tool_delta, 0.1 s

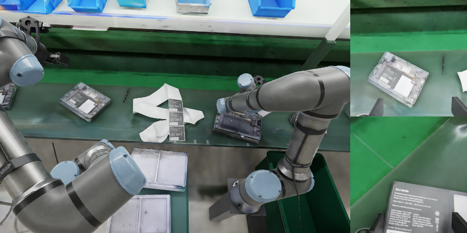R 518 963 753, 49 83 27, 62 -12 -77, 87. L -454 551 589, 0 87 49, 100 2 -5, 87. Camera 975, 2 84 54, 100 -3 0

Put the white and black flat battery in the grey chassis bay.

R511529511495498506499
